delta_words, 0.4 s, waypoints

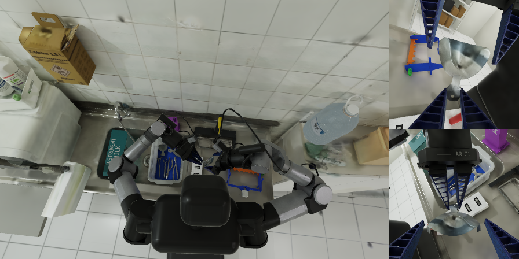R 85 946 206, -69 71 12, 50 36 79, 92. L 42 994 211, 79 28 -54, -34 -54 -77, 22. Camera 1326, 1 93 37, 100 -1 0

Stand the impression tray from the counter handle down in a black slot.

R left 6 down 6 tipaway 0 close 40 L close 22
